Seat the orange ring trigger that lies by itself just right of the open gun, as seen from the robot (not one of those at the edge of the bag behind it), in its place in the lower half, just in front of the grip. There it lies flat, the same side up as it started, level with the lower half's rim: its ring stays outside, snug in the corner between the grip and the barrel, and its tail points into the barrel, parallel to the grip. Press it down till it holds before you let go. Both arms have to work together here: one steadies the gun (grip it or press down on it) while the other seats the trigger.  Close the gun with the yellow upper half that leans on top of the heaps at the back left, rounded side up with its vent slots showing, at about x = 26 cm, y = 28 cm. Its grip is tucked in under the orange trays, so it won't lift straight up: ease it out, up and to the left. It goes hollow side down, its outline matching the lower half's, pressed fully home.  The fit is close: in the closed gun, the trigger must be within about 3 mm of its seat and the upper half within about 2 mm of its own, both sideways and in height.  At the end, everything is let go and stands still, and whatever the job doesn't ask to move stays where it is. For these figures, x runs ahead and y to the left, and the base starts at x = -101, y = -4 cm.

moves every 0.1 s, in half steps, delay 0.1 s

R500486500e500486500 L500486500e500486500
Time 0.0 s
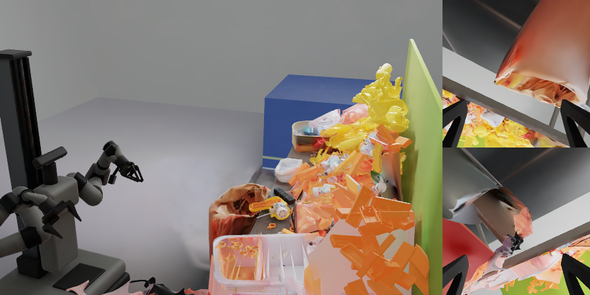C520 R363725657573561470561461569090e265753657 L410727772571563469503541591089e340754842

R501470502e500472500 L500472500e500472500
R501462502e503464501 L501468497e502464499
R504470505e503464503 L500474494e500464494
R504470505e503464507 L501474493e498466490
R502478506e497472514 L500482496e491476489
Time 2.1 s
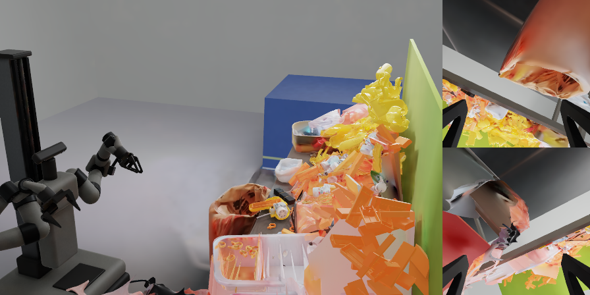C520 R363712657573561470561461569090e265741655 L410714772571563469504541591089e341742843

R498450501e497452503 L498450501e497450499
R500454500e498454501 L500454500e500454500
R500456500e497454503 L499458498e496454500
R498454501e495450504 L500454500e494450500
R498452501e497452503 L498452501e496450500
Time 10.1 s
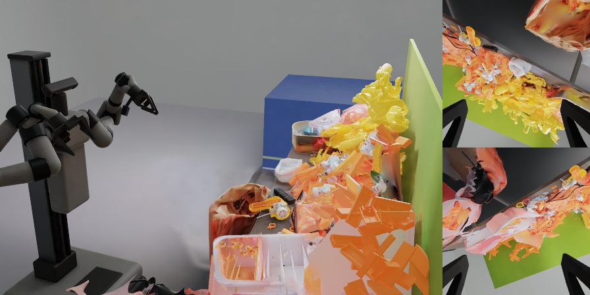C520 R386640649573561470561461569090e288669647 L434642764571563469503541591089e365670835

B519503500
B519503500
B519503500
B519503500
B519503500
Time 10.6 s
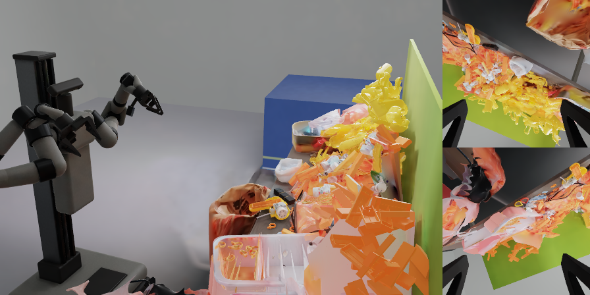C520 R392640647573561470561461569090e294669645 L439642762571563469503541591089e371670833

B519502500
B519502500
B519502500
B519503500
B519503500
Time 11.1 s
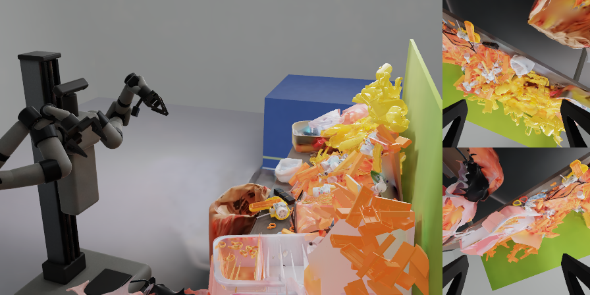C520 R398640645573561470561461569090e300669643 L445642760571563469503541591089e376670831

B519503500
B519503500
B519503500
B519503500
B520503500
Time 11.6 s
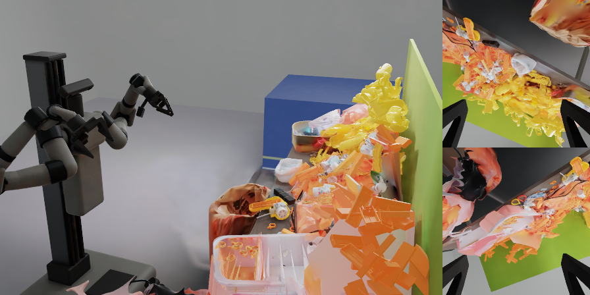C520 R404640643573561470561461569090e306669641 L451642758571563469503541591089e382670829

B520503500
B520503500
B519502500
B519502500
B519502500
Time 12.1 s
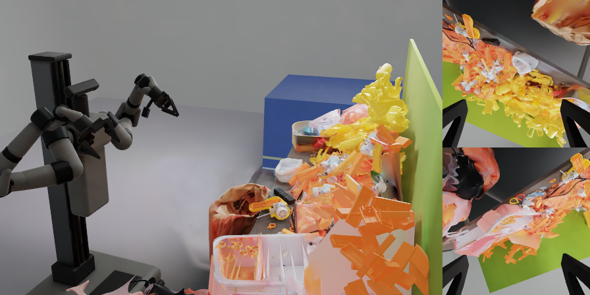C520 R410640641573561470561461569090e312669639 L457642756571563469503541591089e388670827

B519503500
B519503500
B519503500
B519503500
B519503500
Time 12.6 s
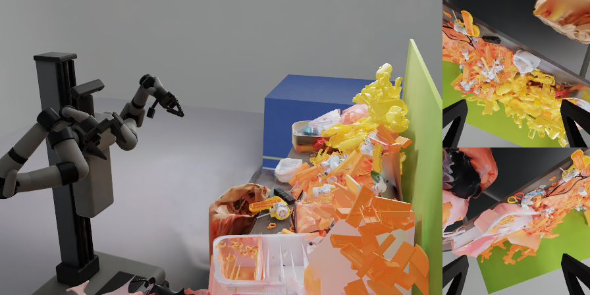C520 R415640639573561470561461569090e318669637 L463642754571563469503541591089e394670825

B519503500
B519503500
B519503500
B519502500
B519502500
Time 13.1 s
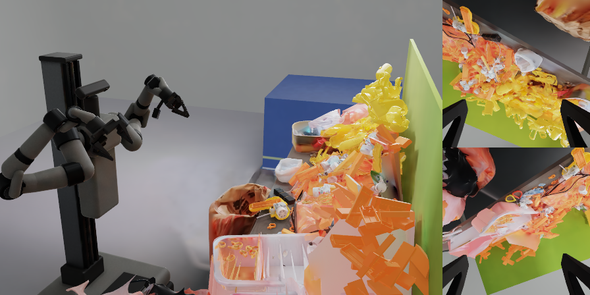C520 R421640637573561470561461569090e323669635 L469642752571563469503541591089e400670823

B519502500
B519503500
B519503500
B519503500
B519503500
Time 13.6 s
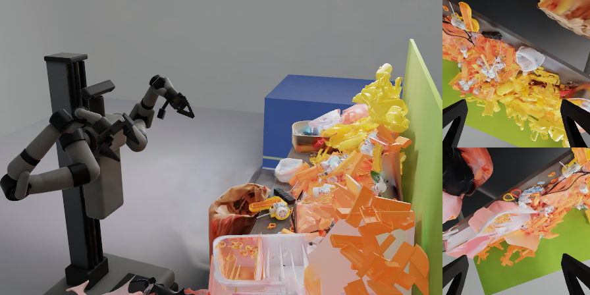C520 R427640635573561470561461569090e329669633 L474642750571563469503541591089e406670821

B520503500
B520503500
B520503500
B519503500
B519502500
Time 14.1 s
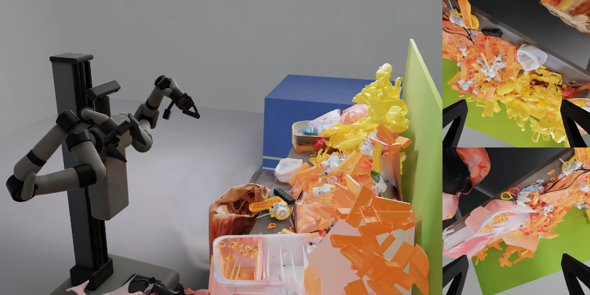C520 R433640633573561470561461569090e335669631 L480642749571563469503541591089e411670819

B519502500
B519502500
B519503500
B519503500
B519503500
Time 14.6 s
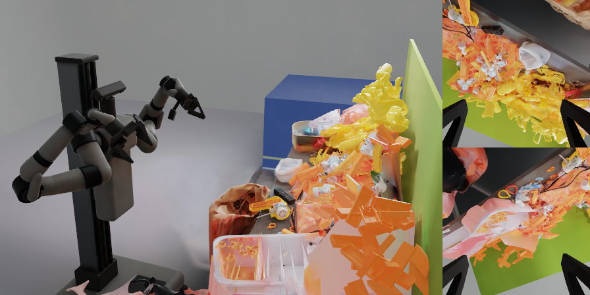C520 R439640631573561470561461569090e341669629 L486642747571563469503541591089e417670817

B519503500
B519503500
B519503500
B519503500
B519502500
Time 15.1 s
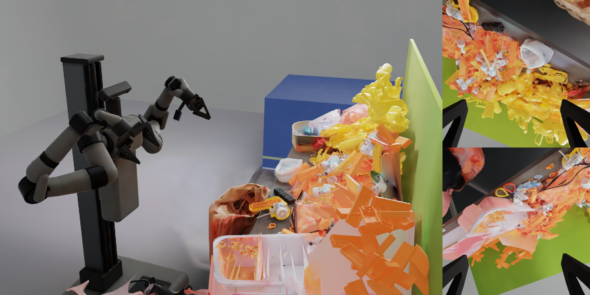C520 R445640630573561470561461569090e347669628 L492642745571563469503541591089e423670816

B519502500
B519502500
B519503500
B519503500
B519503500
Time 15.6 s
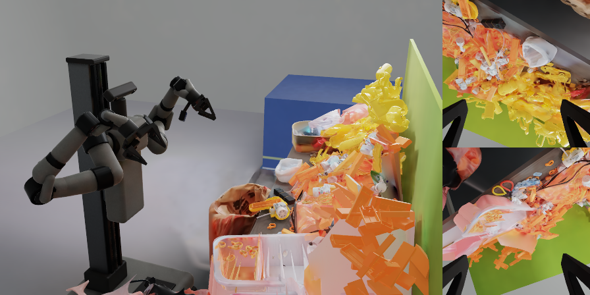C520 R450640628573561470561461569090e352669626 L498642743571563469503541591089e429670814

B519503500
B519503500
B519503500
B520503500
B520503500
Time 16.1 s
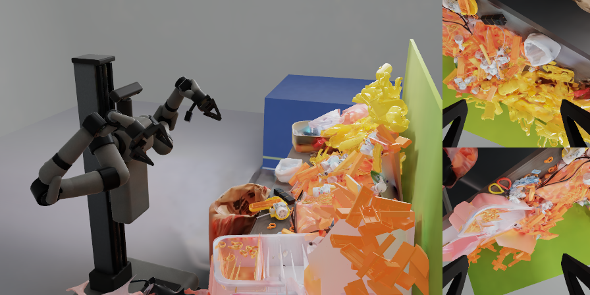C520 R456640626573561470561461569090e358669624 L503642741571563469503541591089e435670812

B520502500
B519502500
B519502500
B519503500
B519503500
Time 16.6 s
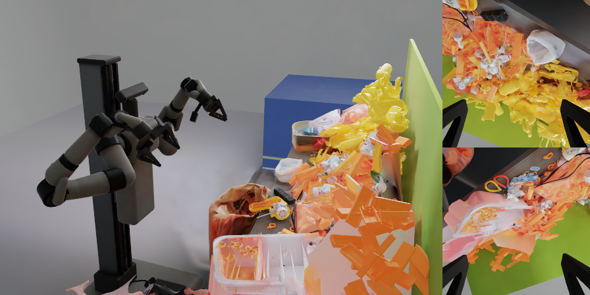C520 R462640624573561470561461569090e364669622 L509642739571563469503541591089e441670810

B519503500
B519503500
B519503500
B519503500
B519503500
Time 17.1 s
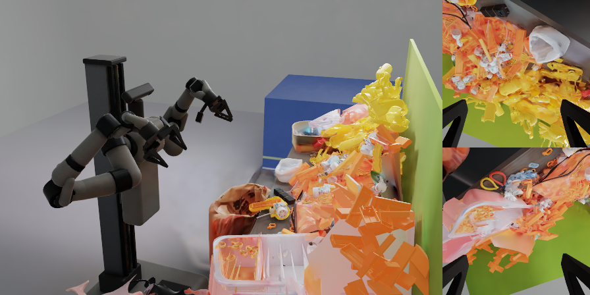C520 R468640622573561470561461569090e370669620 L515642737571563469503541591089e446670808

B519503500
B519502500
B519502500
B519502500
B519503500
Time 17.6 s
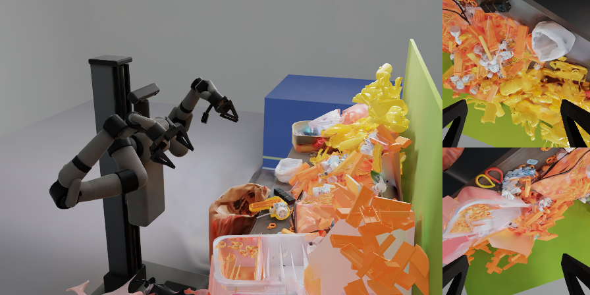C520 R474640620573561470561461569090e376669618 L521642735571563469503541591089e452670806

B519503500
B519503500
B519503500
B519503500
B520503500
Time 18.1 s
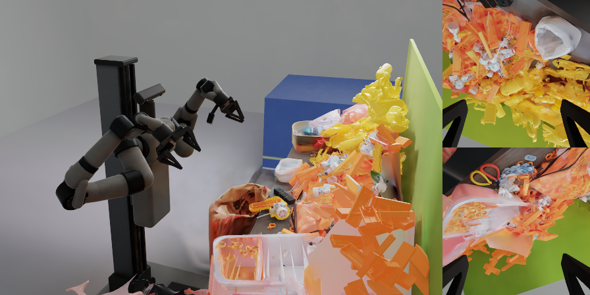C520 R479640618573561470561461569090e382669616 L527642733571563469503541591089e458670804

B520503500
B520503500
B519502500
B519502500
B519502500
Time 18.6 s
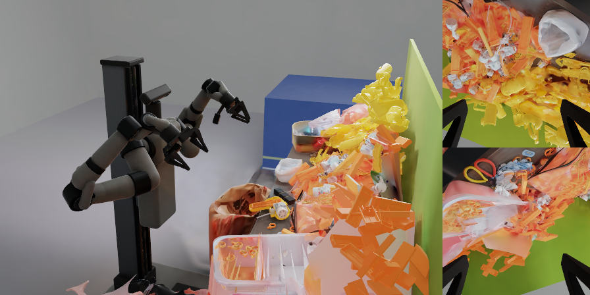C520 R485640616573561470561461569090e388669614 L533642731571563469503541591089e464670802

B519503500
B519503500
B519503500
B519503500
B520503500
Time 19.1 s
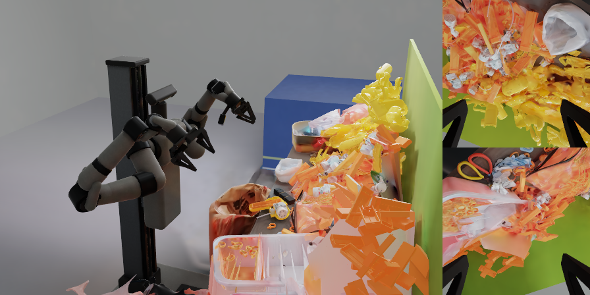C520 R490640614573561470561461569090e392669612 L537642729571563469504541591089e469670800

B522503500
B524503501
B521503500
B520503501
B519504503
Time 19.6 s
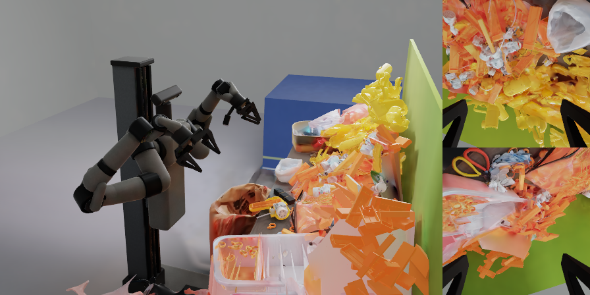C520 R495640612573561469562461568090e397669611 L543642727571563468504541591089e475670798

B519504506
B520504506
B520504503
B520504502
B516504503
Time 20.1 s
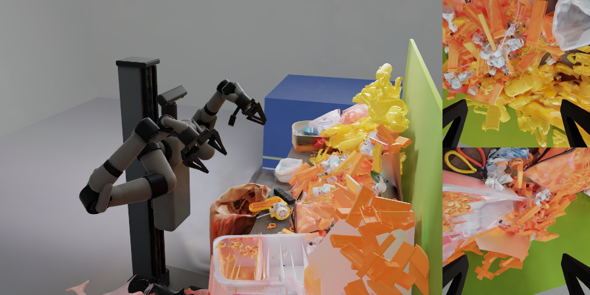C520 R500640610573561469562461568090e402669609 L548642725571563468504541591089e480670797

B513503502
B510502501
B506500501
hold
hold
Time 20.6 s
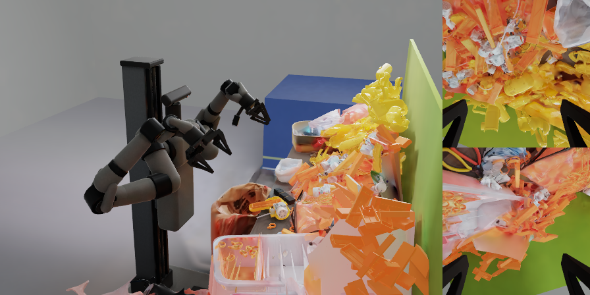C520 R503640610573561469561461569090e405669609 L551642725571563469504541591089e483670796

hold
hold
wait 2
R513514505505510502494 L494518476494504507486
R527528512512518503494 L489538455488510514486
R531536517513520505500 L488548446487512516493
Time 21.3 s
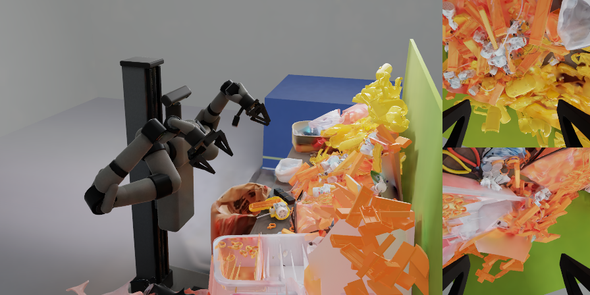C520 R506643611571563468566458563083e407669608 L550645720568564464506544590075e483671796

R532536515511520506494 L490548450487510516486
R532540515511520506494e524490479 L488548446487510516486e509520496
R530538515511520506500e529488477 L487548449487510516493e515522494
R529528516510520504494 L487530449485510511486
R528522514512522502494 L488532446483510511485
